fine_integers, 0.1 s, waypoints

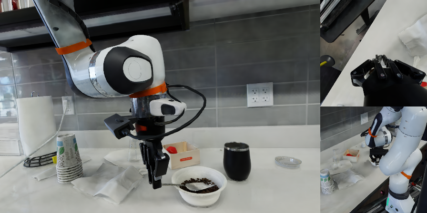R 336 -96 93, 0 0 -100, 61 79 0, 20. Camera -16 -311 322, 88 46 -10, 46 -89 -7
33551,-9621,9347,10130,29722,7,1953

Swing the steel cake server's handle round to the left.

33526,-9642,9321,10095,29729,-29,45
